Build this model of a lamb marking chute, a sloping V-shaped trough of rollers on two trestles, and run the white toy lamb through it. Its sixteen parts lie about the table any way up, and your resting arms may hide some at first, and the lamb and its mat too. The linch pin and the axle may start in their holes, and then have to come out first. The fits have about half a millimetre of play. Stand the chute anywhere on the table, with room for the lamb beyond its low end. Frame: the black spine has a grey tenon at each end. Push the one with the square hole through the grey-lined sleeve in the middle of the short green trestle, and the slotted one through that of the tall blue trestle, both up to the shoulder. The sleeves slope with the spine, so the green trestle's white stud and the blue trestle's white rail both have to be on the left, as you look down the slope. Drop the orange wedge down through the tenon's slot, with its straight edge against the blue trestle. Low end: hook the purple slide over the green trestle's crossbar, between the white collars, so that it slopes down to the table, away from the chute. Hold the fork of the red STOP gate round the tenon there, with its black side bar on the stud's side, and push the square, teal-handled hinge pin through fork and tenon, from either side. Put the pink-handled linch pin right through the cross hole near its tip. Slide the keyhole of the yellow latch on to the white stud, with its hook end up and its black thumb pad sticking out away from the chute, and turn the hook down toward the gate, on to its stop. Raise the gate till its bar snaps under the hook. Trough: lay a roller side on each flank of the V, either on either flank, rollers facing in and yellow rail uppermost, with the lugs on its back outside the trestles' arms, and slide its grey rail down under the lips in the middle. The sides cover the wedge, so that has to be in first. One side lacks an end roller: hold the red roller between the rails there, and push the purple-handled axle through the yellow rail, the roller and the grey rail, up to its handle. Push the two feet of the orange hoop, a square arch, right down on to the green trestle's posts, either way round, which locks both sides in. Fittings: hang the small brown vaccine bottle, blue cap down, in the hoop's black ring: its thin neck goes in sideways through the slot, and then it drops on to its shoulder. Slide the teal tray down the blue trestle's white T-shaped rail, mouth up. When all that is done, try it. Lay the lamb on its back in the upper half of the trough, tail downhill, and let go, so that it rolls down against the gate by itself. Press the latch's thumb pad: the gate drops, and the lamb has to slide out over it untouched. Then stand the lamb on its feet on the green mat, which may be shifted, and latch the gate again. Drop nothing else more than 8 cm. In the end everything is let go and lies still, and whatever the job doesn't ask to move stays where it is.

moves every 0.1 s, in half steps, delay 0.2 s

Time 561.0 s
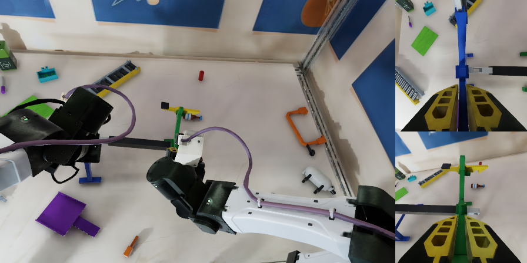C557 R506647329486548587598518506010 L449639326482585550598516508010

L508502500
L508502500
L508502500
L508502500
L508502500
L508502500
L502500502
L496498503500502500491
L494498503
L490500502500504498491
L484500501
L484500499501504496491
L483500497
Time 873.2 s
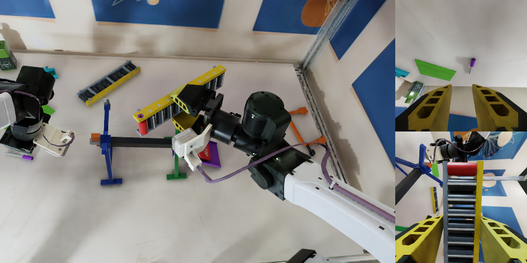C557 R500605335412509547494400507054 L409657337457589518482511402032

L504548456474502503500
L502542457476502503500
L500538457476502503500
L500534455476502503500
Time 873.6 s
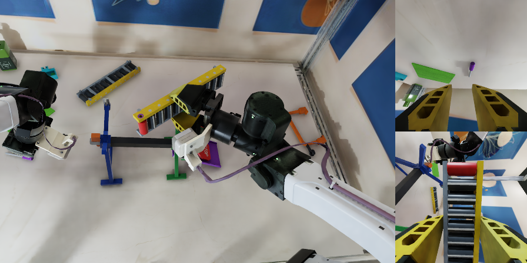C557 R500605335412509547494400507054 L409660337457589517481510402032

L500534455476502503500
L500534455476502503500
L500530459478502502500
L500518467482500501500
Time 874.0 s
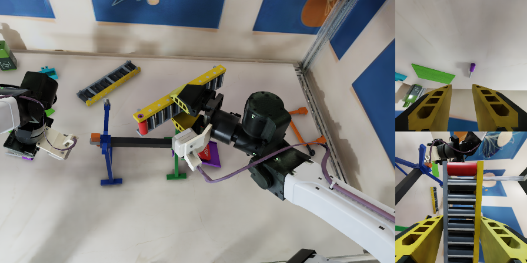C557 R500605335412509547494400507054 L409662336457589516481509402032

L499508476488500502500
L499502484492500502500
L500500492
L499500496
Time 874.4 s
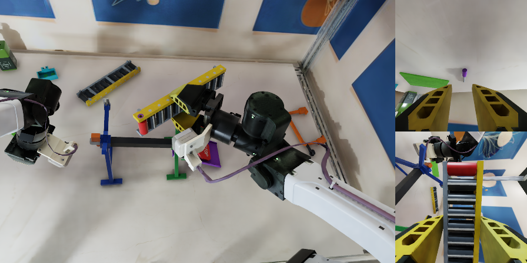C557 R500605335412509547494400507054 L409664332457589510481502402032

hold
hold
hold
hold
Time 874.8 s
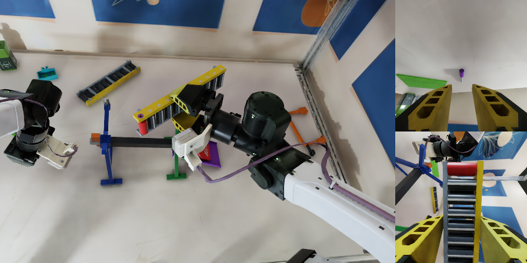C557 R500605335412509547494400507054 L409664331456590509481500402032

L494508509
L485518515504500501500
L481526516
L479528516506500501500
L479520516506498501500
L481516518506498501500
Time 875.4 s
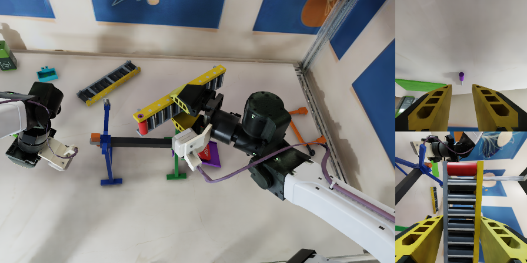C557 R500605335412509547494400507054 L408668331456590507480498402032

L483514518508498498500
L487512515508500498500
L486514513506498499500
L488516512
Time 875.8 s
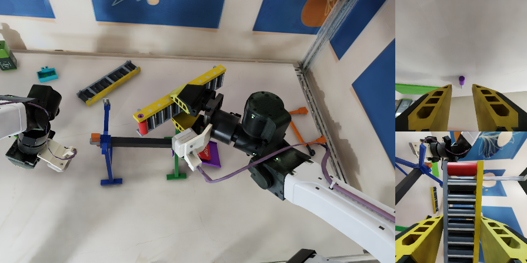C557 R500605335412509547494400507054 L407670332456589507481498402032

L486516513
L485514509506498499500
L485514507
L489510508
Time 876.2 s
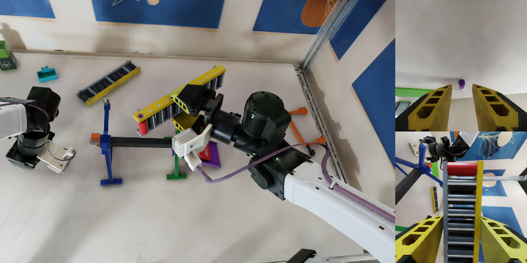C557 R500605335412509547494400507054 L406672332456589506481498402032

L492506510
L492504512
L492504512
L492504510
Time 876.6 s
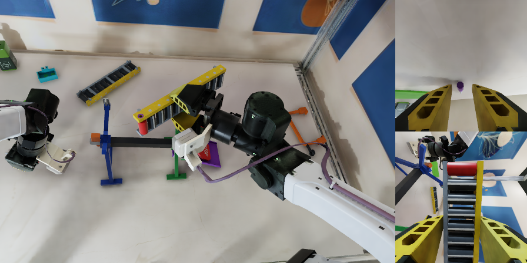C557 R500605335412509547494400507054 L405673331456589507481498402032

L492504510
L493502507
L499500506
L501500504
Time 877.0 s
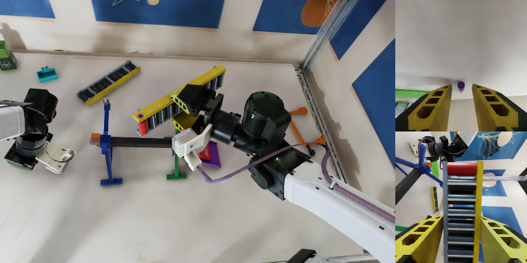C557 R500605335412509547494400507054 L404674332456589508481499402032

hold
hold
hold
L502500500498500498468
